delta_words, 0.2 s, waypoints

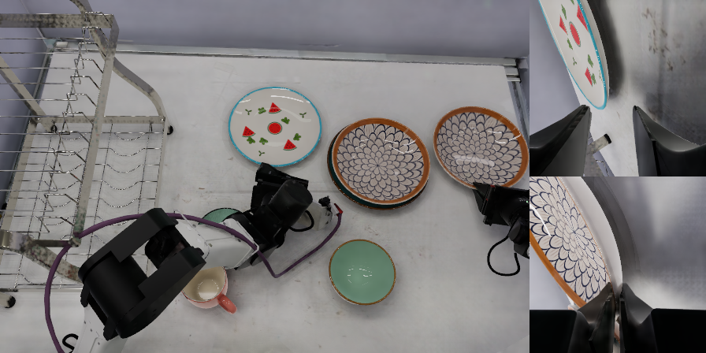R 456 877 398, 11 69 71, -12 72 -68, 4. L 13 873 421, 17 55 82, -11 84 -53, 39. Camera 908, 1 90 43, 100 -1 0

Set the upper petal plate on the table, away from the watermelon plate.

R right 5 down 4 away 1 cw 1 tipright 2 close 4 L left 5 up 8 away 4 tipaway 1 ccw 1 tipleft 1 open 1
